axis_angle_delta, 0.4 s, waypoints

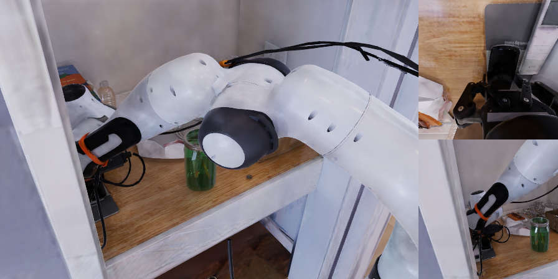R 743 320 15, 21 -2 -98, 6 100 -1, 76. Camera -81 509 756, 64 -48 -60, -60 -80 0

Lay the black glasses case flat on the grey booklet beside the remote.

position: -2.6 -1.4 10.1; rotation: 0.45 -0.84 -0.30 0.3; gripper: 7.6
